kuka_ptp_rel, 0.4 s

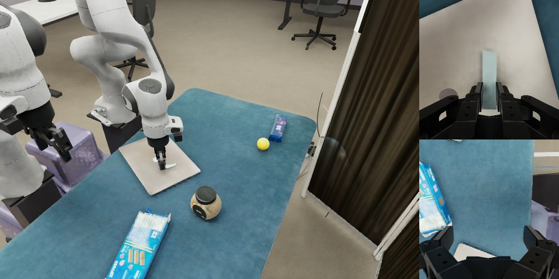R joints 0 -40 0 -153 1 113 45, 333 -242 302, 0 1 -100, -100 0 0, 85. L joints -42 12 15 -147 -10 159 -108, 403 59 43, 0 0 -100, 70 -71 0, 16. Camera 937 -493 782, -39 66 -64, 86 51 0

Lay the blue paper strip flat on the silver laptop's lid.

L: PTP_REL {A1 -0.42, A2 1.01, A3 -0.62, A4 0.17, A5 -0.72, A6 0.83, A7 -0.40}
L: GRIP(6.1)
